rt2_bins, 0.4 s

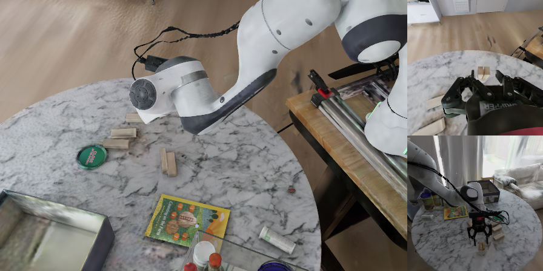R 505 -362 71, -49 -51 -71, -72 70 0, 65. Camera 801 377 871, -28 -57 -78, -90 43 0

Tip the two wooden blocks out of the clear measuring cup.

0 128 127 128 128 127 128 183
